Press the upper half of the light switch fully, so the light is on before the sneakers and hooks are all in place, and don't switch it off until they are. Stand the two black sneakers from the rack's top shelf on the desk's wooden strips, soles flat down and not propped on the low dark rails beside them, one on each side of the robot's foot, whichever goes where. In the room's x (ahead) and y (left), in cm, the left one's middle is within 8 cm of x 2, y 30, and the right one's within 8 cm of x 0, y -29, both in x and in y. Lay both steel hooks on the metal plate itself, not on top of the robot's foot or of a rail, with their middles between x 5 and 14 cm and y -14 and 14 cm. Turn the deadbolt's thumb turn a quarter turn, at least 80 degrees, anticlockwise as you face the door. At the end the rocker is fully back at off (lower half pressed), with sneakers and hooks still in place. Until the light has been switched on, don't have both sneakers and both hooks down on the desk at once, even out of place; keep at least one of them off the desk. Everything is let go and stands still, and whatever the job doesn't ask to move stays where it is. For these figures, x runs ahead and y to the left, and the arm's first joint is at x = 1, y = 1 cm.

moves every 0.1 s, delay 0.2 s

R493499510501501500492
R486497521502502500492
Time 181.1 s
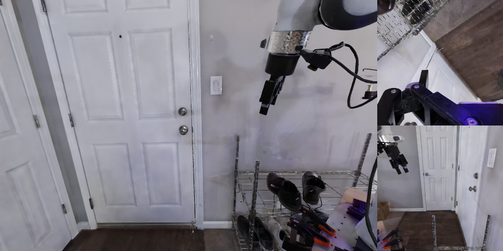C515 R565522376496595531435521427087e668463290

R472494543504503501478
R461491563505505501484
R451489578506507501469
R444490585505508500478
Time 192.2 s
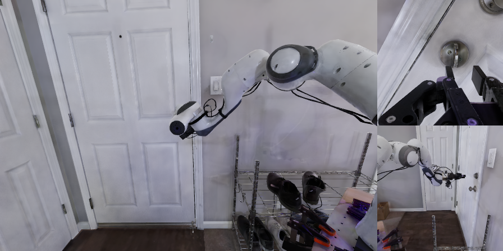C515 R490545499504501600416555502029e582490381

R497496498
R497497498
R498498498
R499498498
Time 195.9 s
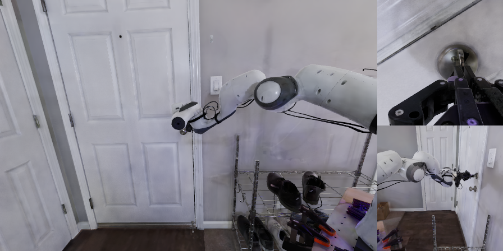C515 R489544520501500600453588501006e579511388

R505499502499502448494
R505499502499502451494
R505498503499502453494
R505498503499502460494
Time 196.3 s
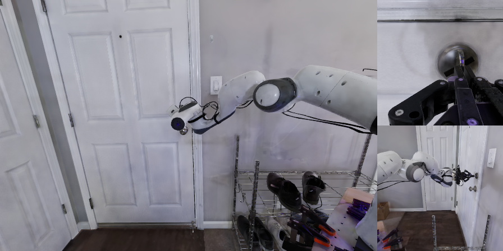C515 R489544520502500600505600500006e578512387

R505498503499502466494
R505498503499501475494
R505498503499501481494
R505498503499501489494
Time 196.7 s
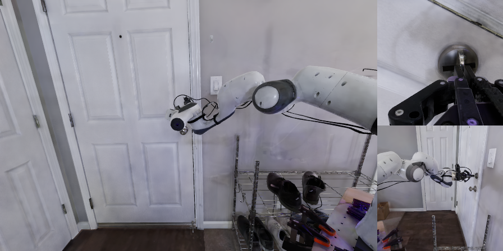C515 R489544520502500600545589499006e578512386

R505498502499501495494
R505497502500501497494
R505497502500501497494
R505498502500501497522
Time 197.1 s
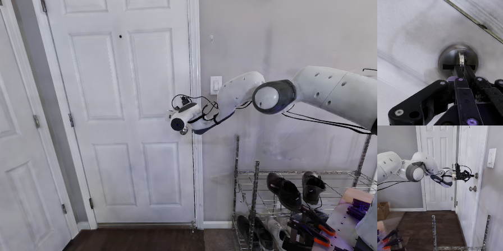C515 R489544521502500600554584499006e578513386

R505497501499502498522
R505498501499502498521
R501500499499501501512
R498502488
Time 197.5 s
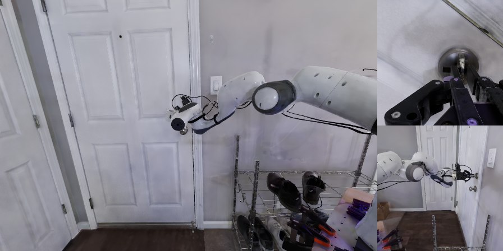C515 R490543521503499600557582499019e578513386

R497502478
R498502461
R501501448
R504501443
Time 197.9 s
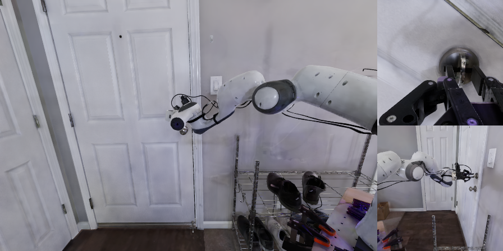C515 R489543520503500600558582499028e577511385

R507500443
R510500453
R512500463
R513501476
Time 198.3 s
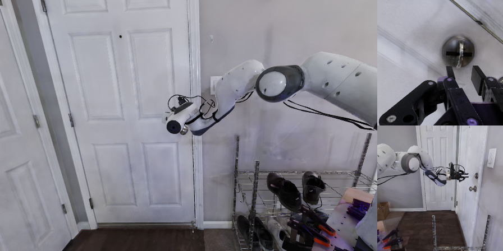C515 R486543506503499600558581499028e576500380

R512501484500500503500
R509501489500500503500
R507501491500500503500
R504501491500500504500
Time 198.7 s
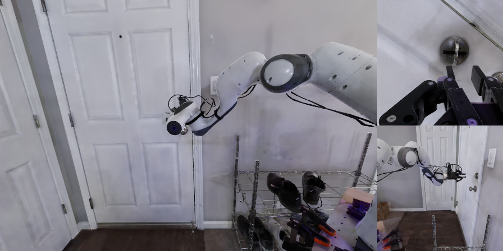C515 R488543501503500600559581498028e577494377

R503501492500500504500
R502500493500500503500
R501499494
R500499497
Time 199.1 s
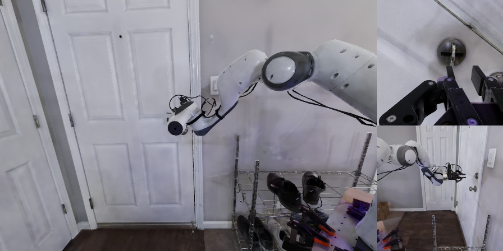C515 R489544500503500600557582498028e577492376

hold
hold
hold
hold
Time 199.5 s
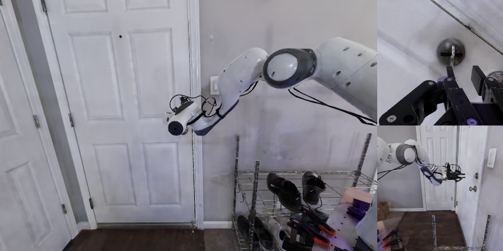C515 R490543498503500600556583498028e578491376

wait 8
R498500501
R498500501
R500502501e499502501
R505509504498502499500e499504502
R514520507495504498500e499506504
R524533510492508498500e499510506
R535547513488511497500e499513507
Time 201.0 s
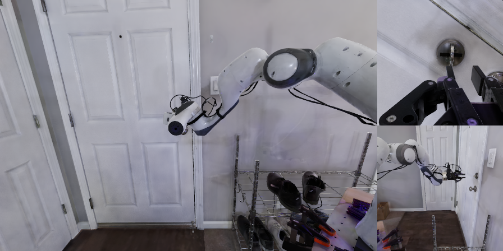C515 R490544499504501600556583497028e578491376

R543558513484514496500e498516509
R550566513482516495500e498518510
R554572511479517494500e498521511
R557577509477517495500e498524512
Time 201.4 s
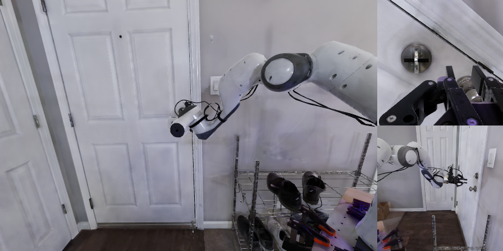C515 R501558502515512598557580482028e578494379

R559581506475518496500e499526512
R560584501474518497500e500528513
R559586497473517499500e501530514
R557587492472517500500e502531514
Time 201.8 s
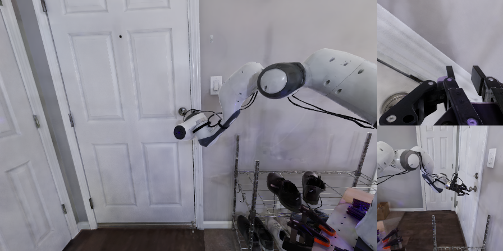C515 R519578503533530590555571456028e578498382

R554585488472517502500e502532514
R550582485473517504500e503533514
R545579482474516506500e504533513
R540575480475515508500e505532512
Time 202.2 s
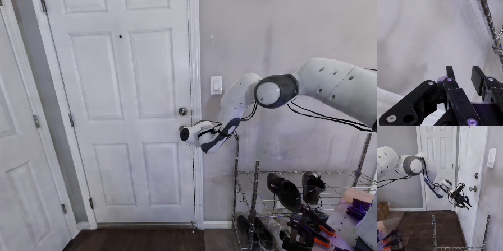C515 R542608498553554565541551425028e580507387

R535570479476514509500e505532511
R530565480478514510500e506531510
R525559481480513511500e506530509
R520554484483512512500e506529508
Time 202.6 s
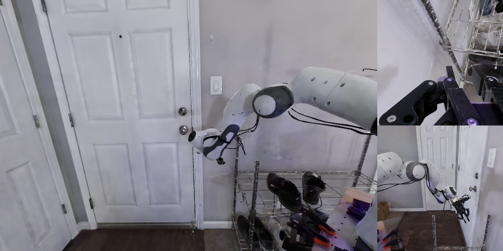C515 R558632489559572537523529407028e582515390

R515548487485511512500e506527507
R511542490488509512500e506525506
R507536493490508511500e506522505
R504530496493507511500e505519504
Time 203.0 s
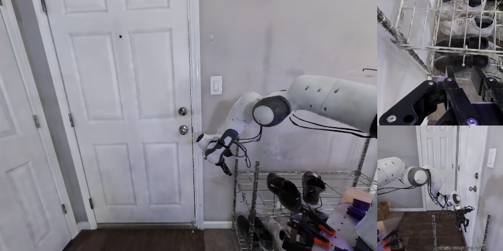C515 R568649480556582512506510401028e584522393

R501523500495505510500e504517503
R499517504497504508500e503513502
R497510507499502506500e501510501
R494504510501500505500e500508500
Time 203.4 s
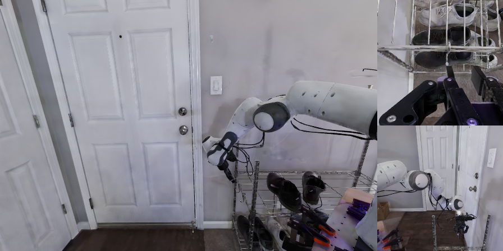C515 R571658474550587498496500400028e586526395

R493501512502499504500
R493499512502499503500
R494499512502499503500
R494499512502499503500
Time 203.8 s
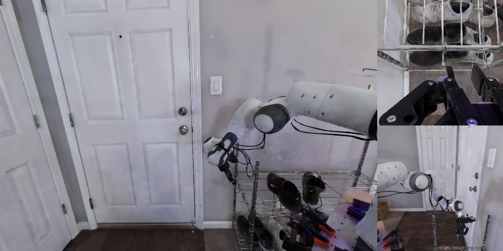C515 R572661473548588495494498400028e586528395

R495499511502499502500
R497500507
R498500503
hold
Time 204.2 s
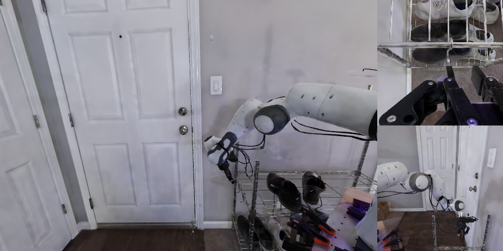C515 R571660476545589496494499400028e587529395

hold
hold
hold
hold
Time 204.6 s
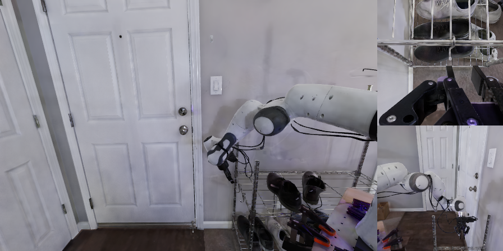C515 R570660477545589497495499400028e586530395

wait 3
R506511500
R511523502
R519539504
R524551506
R524552507
R520548507
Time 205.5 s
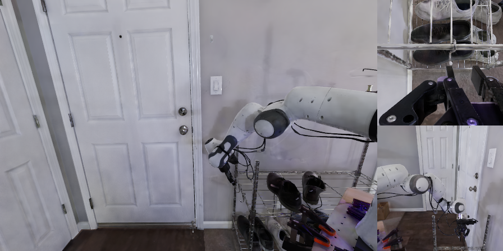C515 R573664476546589497495499400028e587532395

R514538507
R509529507
R503517506
R500509506
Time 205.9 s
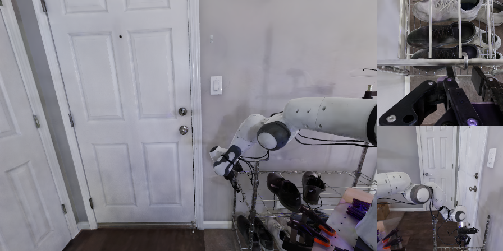C515 R581679476546589496494499400028e592545396

R498503505501499501472
R498500504500499501472
R499500503500499501475
R500501502500500500485
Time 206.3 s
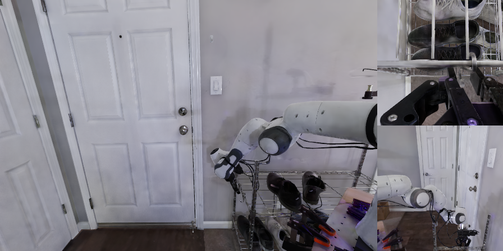C515 R581682477546589497495500400020e593549396

R501502501500500500494
R501502501500500500494
R501499497500500500495
R501496493
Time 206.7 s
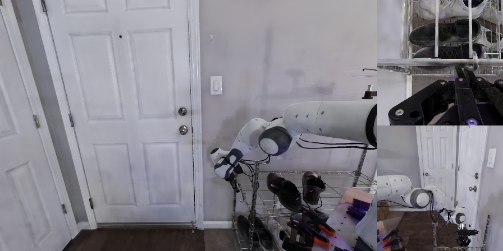C515 R581682478546589498495500400005e593549396

R499490493
R498483492
R494475492e491462505
R490467492e490457504
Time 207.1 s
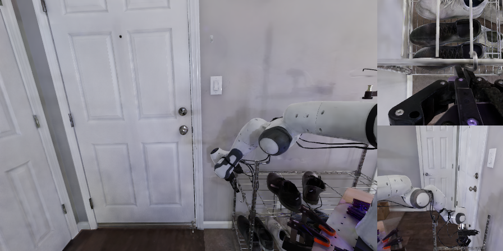C515 R581682478545589498495500400005e593548396

R484457492
R480451491
R481446489
R484443486498502497495
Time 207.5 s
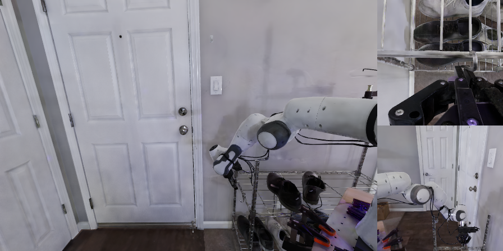C515 R577676480544590499496501400005e592543397

R490450484498502496495
R494458483498502496495
R500471482498502496495
R503481482498502496495
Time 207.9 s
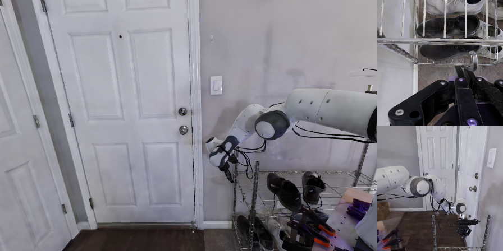C515 R571663481543590500497501400005e589534397

R505487483498502497495
R505489484498502497495
R504489486499502497495
R503488487499501497495
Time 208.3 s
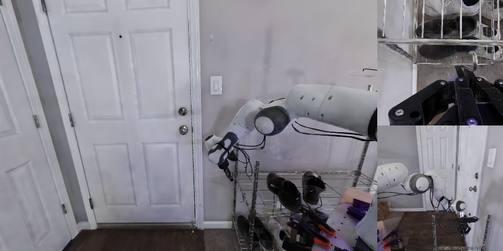C515 R571660480543590499496501400005e588530396

R503489488499502497495
R504492489499502498495
R506497491
R506502494
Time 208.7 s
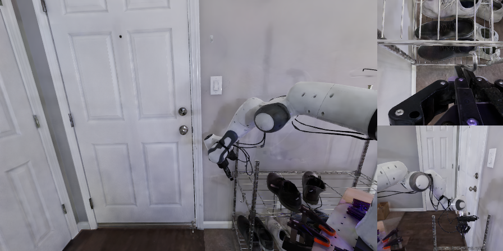C515 R570658479544590499496500400005e588527396

R504504497
R501504500
R499503503
R498502504
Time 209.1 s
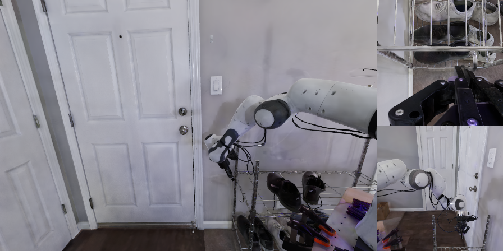C515 R572657476545589497494499400005e588524396

R498502504
R498502504
R498502504
R498502504
R498502504
R498502504
R499502503
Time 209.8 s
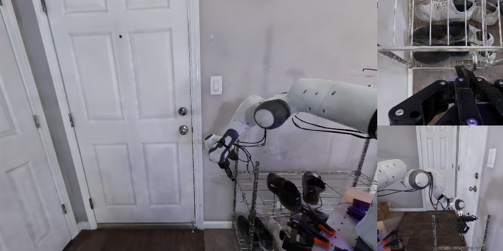C515 R572657476545589497495499400005e587524396

R500502502
R500503502
R501503501
R501502501
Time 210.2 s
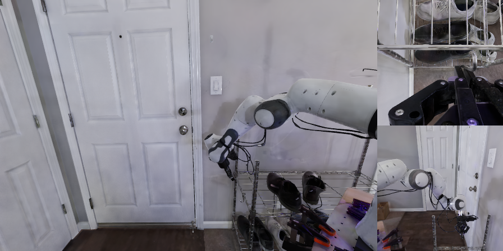C515 R571657476545589497495500400005e587524396

R501502501
hold
hold
hold
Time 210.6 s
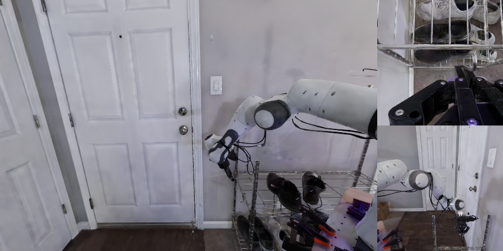C515 R571658476545589497495500400005e587525396

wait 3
R506490494497498501494
R512481487495496501495
R526462474489493503494
R538443461484489505495
R547426449480487507494
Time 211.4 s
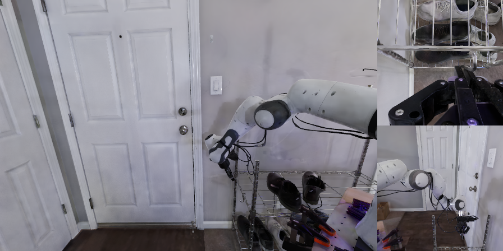C515 R573657476545589497496499400005e588522396

R550416439478486509494
R550413430476485510495
R550413424476484511495
R550418416475483511495
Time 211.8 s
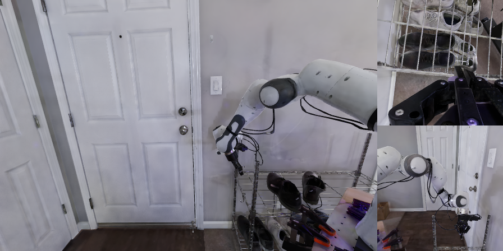C515 R583644471543589489505486401005e593506397

R550422411474483511495
R548430405472482511494
R546436401471481512495
R543445396470481513494
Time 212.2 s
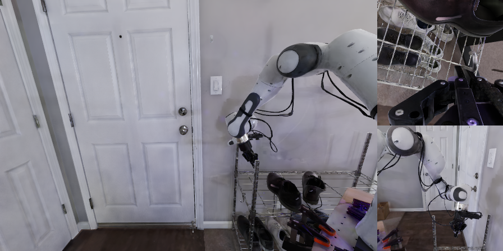C515 R600621453538589474523464410005e606480390

R540453394470481513494
R537462391470481513494
R535469390470480514495
R532476389470480514494
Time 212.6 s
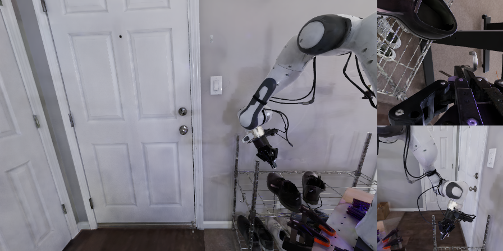C515 R614608428537582456542443429005e616465381

R531480390470481514494
R530482391470481514494
R530482393470481514494
R529485397472483514494
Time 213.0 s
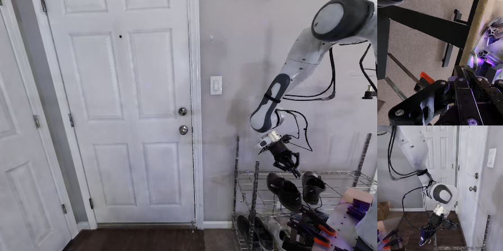C515 R623604403539572442558432454005e620459374

R529487402474484513494
R527498419481488511494
R524509436487491509494
R520520454493494507494
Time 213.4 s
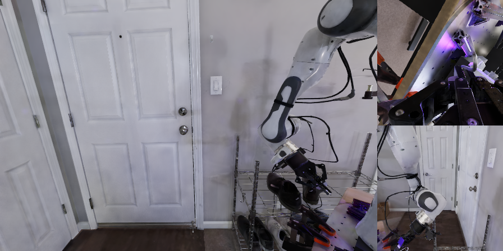C515 R633604371543556429571431489005e621457371

R518527464496496505494
R513526475497498504494
R509523484498499503494
R506514491
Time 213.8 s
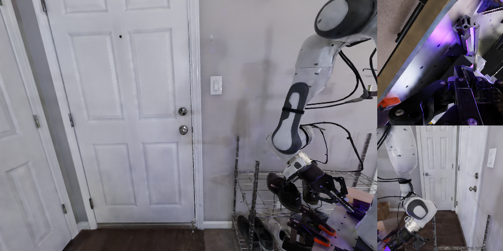C515 R638609358545553428575433498005e620459374

R505506495
R504501498499500501514
R503498500500500501510
R503498500500500501510
